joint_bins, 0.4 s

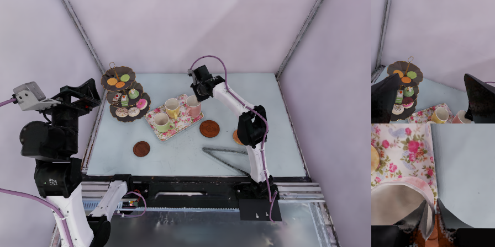R joints 31 125 114 -45 2 1, 464 -40 129, 51 26 -82, 48 -88 2, 8. L joints 1 43 92 -36 -9 -19, 183 330 547, 96 17 23, 8 -93 37, 83. Camera -176 9 951, 51 2 -86, 1 -100 -2

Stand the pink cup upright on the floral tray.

128 127 108 146 128 128 0 128 128 128 128 128 128 255
